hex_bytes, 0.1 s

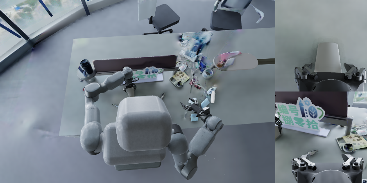R 403 1076 355, -37 58 73, 89 1 45, 89. L -84 1255 513, 6 97 -23, -97 0 -26, 89. Camera 1292, -1 93 38, 100 1 0

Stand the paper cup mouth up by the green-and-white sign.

8008008008008008000007F780480E7FD7F87FC0A9
